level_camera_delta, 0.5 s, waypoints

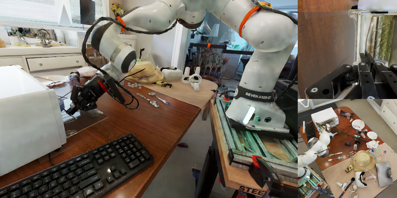R -265 284 460, -55 53 -65, -35 -85 -40, 7. Camera 356, 3 42 91, 100 -8 0

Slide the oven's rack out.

R525500526502499500494
